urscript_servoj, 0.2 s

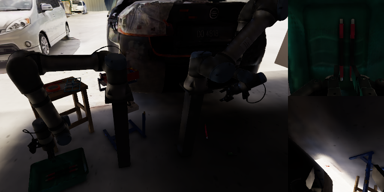R joints -168 -136 -136 -21 129 26, 101 -536 456, 55 43 -71, -81 47 -34, 88. L joints 20 -173 -109 11 90 4, -26 712 183, 0 0 -100, 97 26 0, 22. Camera -888 276 1096, 85 -18 -49, -20 -98 0
servoj([-2.9244, -2.3703, -2.3790, -0.3601, 2.2529, 0.4598]) # right
rq_move(0) # right
servoj([0.3442, -3.0119, -1.8944, 0.1959, 1.5698, 0.0673]) # left
rq_move(190) # left

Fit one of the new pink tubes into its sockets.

servoj([-2.8307, -2.5438, -2.2785, -0.1715, 2.1702, 0.3559]) # right
rq_move(191) # left
